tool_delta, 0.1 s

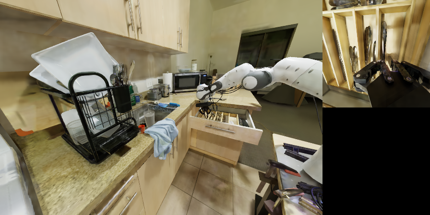R 459 508 971, 22 97 -14, -82 26 52, 17. Camera 382, -2 36 93, 100 5 0

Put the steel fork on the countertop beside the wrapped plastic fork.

R498496506500500500500
